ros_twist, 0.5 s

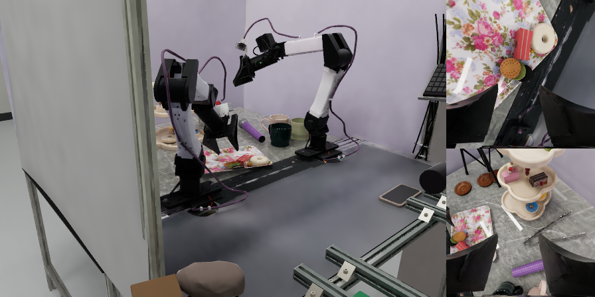R 343 -162 267, 53 77 -37, 81 -59 -6, 77. L 101 77 94, -1 -63 -77, -84 -42 35, 73. Camera -881 879 583, 73 -58 -36, -62 -78 0

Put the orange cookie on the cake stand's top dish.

right_twist: {linear: {x: -0.120, y: -0.067, z: -0.037}, angular: {x: -0.02, y: -0.03, z: 0.05}}
right_gripper: {position: 0.087}
left_twist: {linear: {x: 0.000, y: 0.000, z: 0.000}, angular: {x: 0.01, y: -0.01, z: 0.00}}
left_gripper: {position: 0.073}
